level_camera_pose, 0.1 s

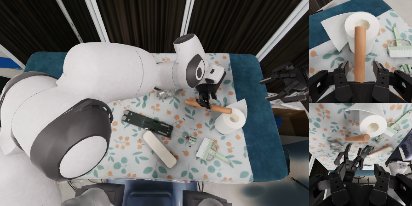R 402 535 277, -71 70 -2, 1 -1 -100, 56. L 251 685 296, 48 82 -32, -54 -2 -84, 48. Camera 831, 0 92 39, 100 0 0
R600634319429570498501499400056 L563671324548582468446498416048

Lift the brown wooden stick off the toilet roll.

L562673325547583470445500416048
